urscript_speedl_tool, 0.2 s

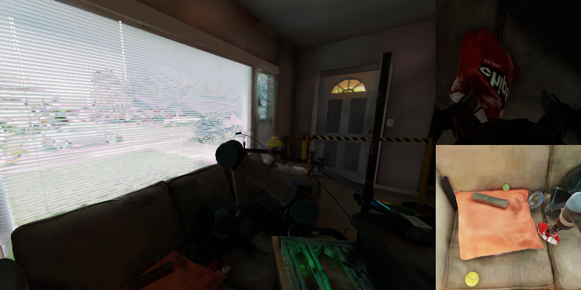R 20 826 906, 2 100 8, 41 -8 91, 85. Camera 905, 0 17 99, 100 1 0

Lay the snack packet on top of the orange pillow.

speedl(in_tool([-0.026, 0.040, 0.002, 0.00, 0.00, 0.00]), a=5)
rq_move(0)
